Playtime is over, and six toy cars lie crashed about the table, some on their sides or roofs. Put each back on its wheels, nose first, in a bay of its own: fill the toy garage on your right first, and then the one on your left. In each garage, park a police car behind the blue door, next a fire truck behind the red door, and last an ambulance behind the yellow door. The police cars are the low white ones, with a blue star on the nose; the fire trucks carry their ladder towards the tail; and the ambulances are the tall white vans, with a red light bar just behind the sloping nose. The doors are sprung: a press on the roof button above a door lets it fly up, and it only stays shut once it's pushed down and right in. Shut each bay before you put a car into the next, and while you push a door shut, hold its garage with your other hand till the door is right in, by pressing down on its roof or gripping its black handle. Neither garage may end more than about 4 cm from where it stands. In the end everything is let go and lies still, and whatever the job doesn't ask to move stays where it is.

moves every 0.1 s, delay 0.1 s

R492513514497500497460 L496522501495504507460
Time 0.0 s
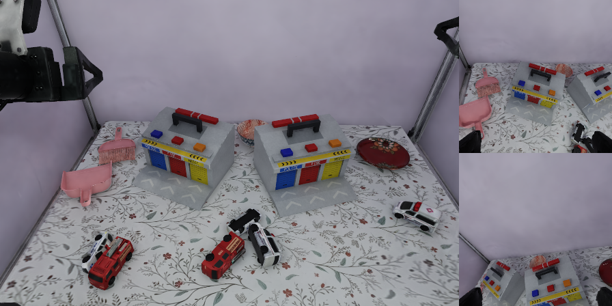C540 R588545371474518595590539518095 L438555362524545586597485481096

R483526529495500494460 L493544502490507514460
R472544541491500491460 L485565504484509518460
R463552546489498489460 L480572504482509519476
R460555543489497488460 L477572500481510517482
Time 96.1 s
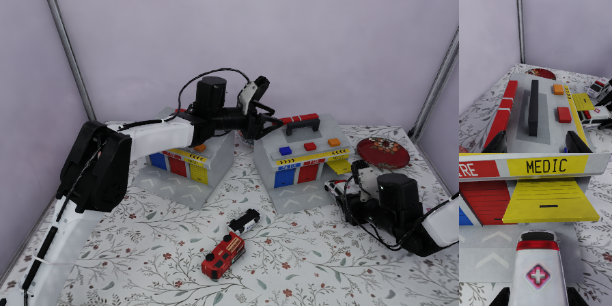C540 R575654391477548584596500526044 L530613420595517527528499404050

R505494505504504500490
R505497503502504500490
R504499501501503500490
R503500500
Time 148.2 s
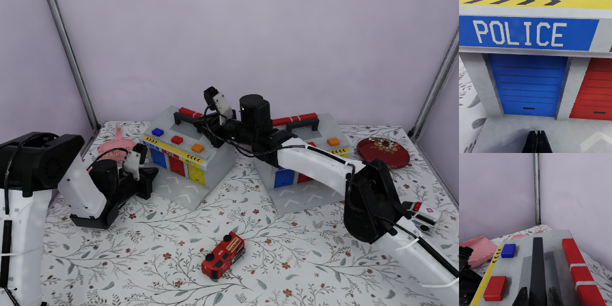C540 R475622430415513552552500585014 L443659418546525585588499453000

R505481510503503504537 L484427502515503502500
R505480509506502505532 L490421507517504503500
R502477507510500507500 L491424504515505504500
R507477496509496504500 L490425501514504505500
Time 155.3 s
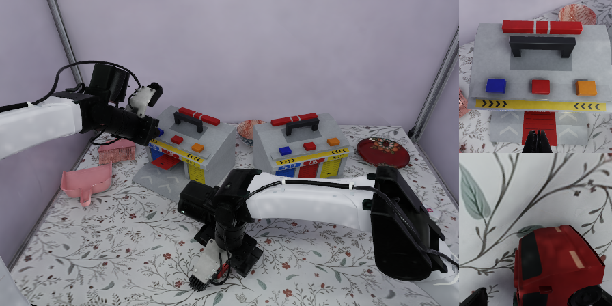C540 R497661348493598517420484558086 L453615408536567565587501450000

L505514499498502499500
L504516497497502499500
L504517497496502499500
L503516497496502500500
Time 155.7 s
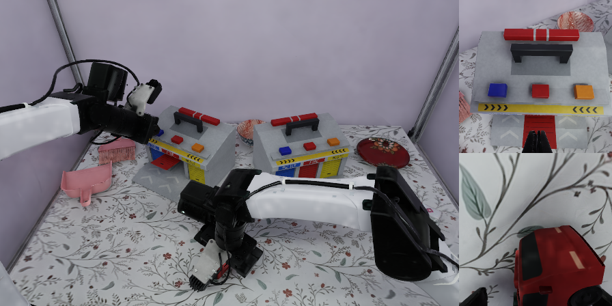C540 R497661348493598517420484558086 L454615408537567565586501450000

L503511499497501500500
L502508500
L501506499
L501503499
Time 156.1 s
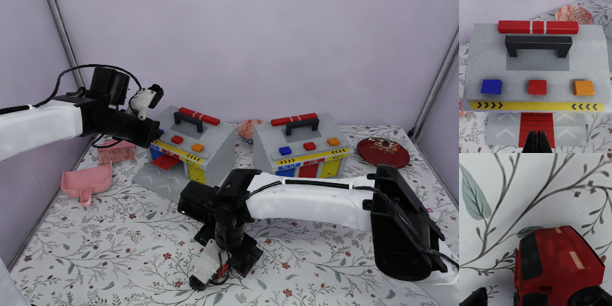C540 R497661348493598517420484558086 L454618408538568563586500449000

hold
hold
hold
R500499500500500500460
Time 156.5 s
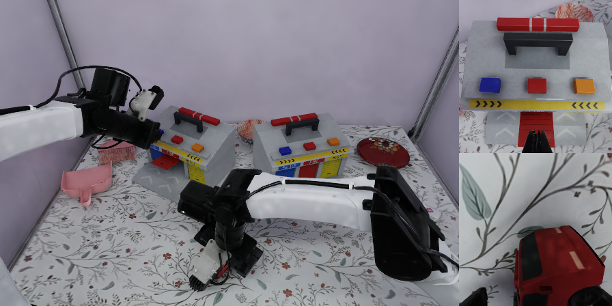C540 R497661348493598517420484558086 L454618408538568563586500449000

R500499500500500500460
R500499500500500500460
R501500500500500500460
R501500500500500500460
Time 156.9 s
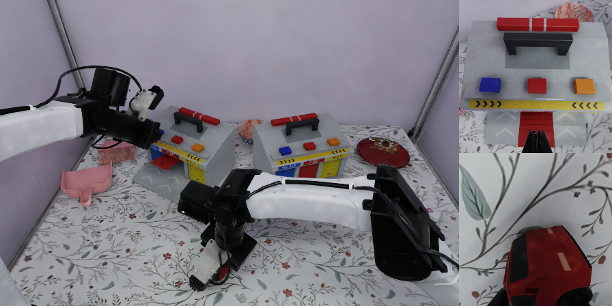C540 R497661348493598517420484558047 L454618408538568563586500449000

R501500500500500500460
R500499500500500500460
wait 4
R506480495499501498490 L507493495505503489540
R512460490498502496490 L513486490509506479540
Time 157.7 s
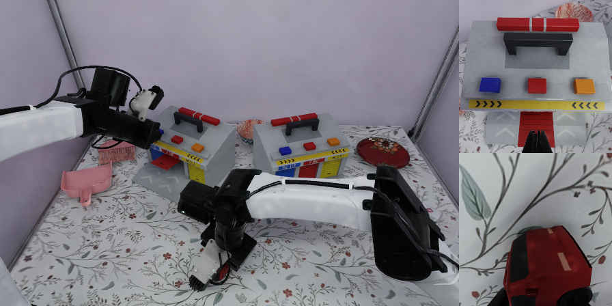C540 R497661348493598517420484558046 L454618408538568563586499449010

R506441497497509502490 L514486477512507472540
R498428504497516510490 L510477470516506469540
R492427516497526518490 L512471466521504468538
R493431524497533523490 L515470463523502469522
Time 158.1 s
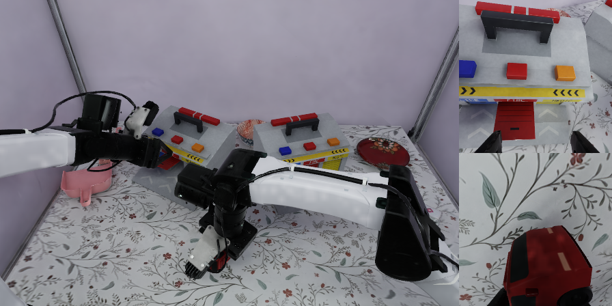C540 R495645348489598516426481565046 L456624397555554564582483445078

R495433536496540528490 L513470468525497471500
R492430543496545533490 L508469473525493472500
R489421544496547538490 L506460478526490472500
R485412544496547542490 L501453483526487471500
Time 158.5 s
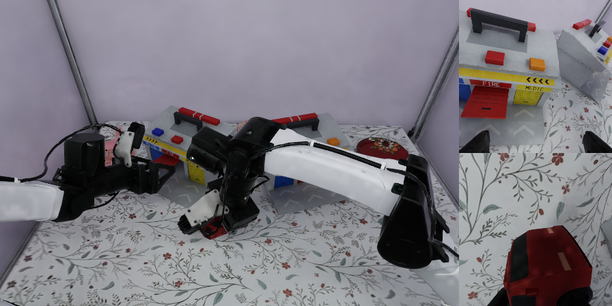C540 R497636360478596517462475589046 L459626385562531572578473444081

R484410542495546544490 L498452485523486472500
R485410541494546545490 L497454485520487473500
R485415541491545545490 L495460488516490478500
R486419540489545545490 L493466489513492482500
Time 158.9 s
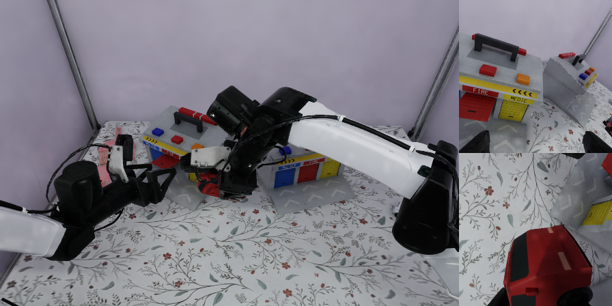C540 R495621372459588526512477597046 L461619379559506580577465446081

R485425538487543546490 L493474495509494488500
R485428538486542546490 L494482497506495492500
R481433537484540547490 L496488499504497495500
R479439536482539547490 L496492499503497496500
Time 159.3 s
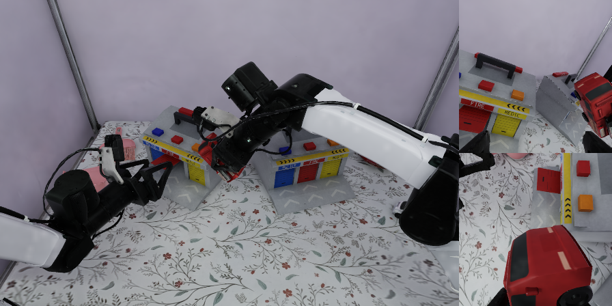C540 R493612383446577533554502584046 L460614378557496582576462446081

R476446535480538548490 L497494499502498497500
R473452534478536549490 L497497499501498498500
R466463529476534549490 L498498499
R461471526474531549490
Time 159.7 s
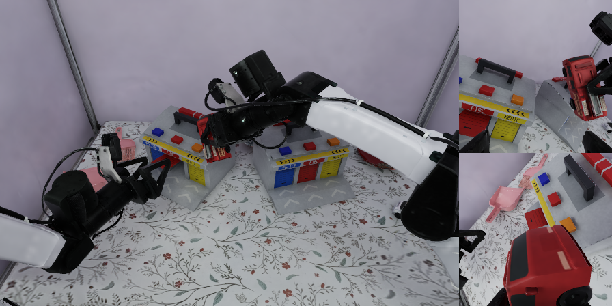C540 R487606391434563540573541555046 L459613378555494583576462447081

R454489520473527545490
R449509515471524541490
R454525509475518532490 L500498499
R459530502480513524490 L500498499
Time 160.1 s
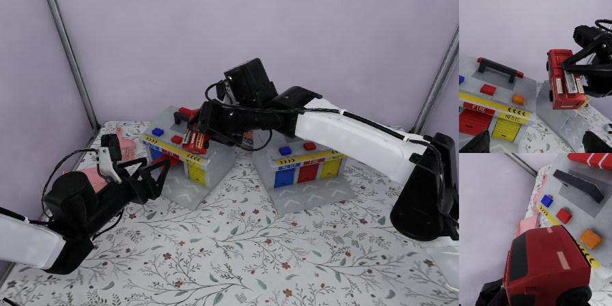C540 R477611397427552543564574519046 L459614378555494584576461448081

R472512500489508518490
R481490503497505515490
R488476505502504513490
R491472506505502511490
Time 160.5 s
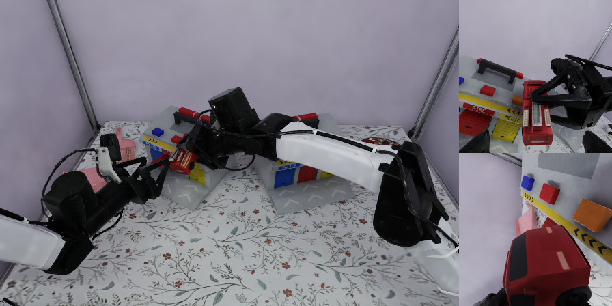C540 R472620395426553541560580505046 L459613378555493583576461447081

R492475505505502509490
R493477504505501508490
R494479503505501507490
R495482502504501506490
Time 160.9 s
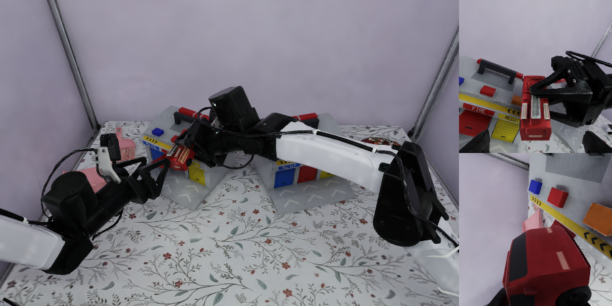C540 R471618396424549543556583505046 L459613378555493583576461447081

R496486501503500504490
R498490499
R499494498
R500495498
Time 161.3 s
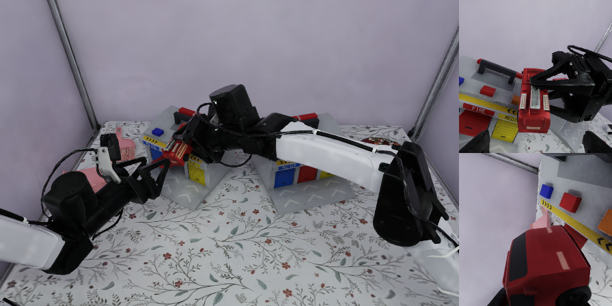C540 R469616397422545544553584507046 L459613378555493583576461447081

R500496498
R501496499
R501496500
R501496500
R501496500
R501496500
R501496500
R501496500
R501496500
R501496500
R501496500
R501496500
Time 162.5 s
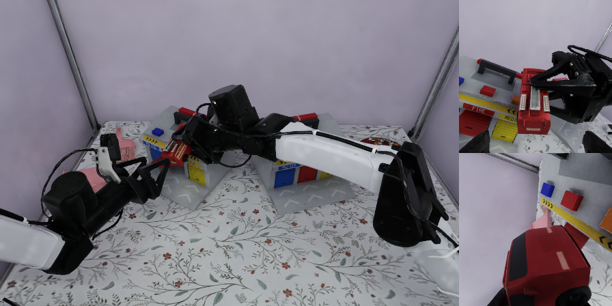C540 R469616396422546544553584507046 L459613378555493583576461447081

R501496500
R501497500
R501498500
R500498500
R500498500 L507500510501499502500
R500497500 L514499519503497503500
R500498500 L519500525502498503500
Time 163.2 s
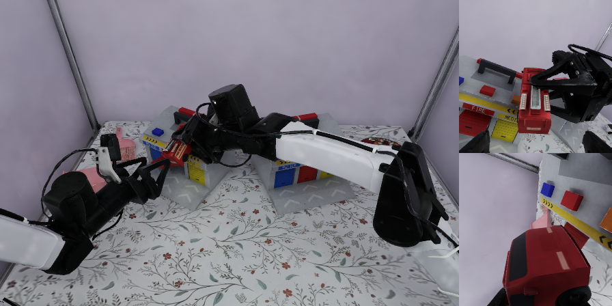C540 R469615396422546544553584507046 L460615379555496583576461448081

R500497500 L521495530503498502500
R500498500 L516488529504498500500
R500498500 L514488528504498500500
L511493522503498500500
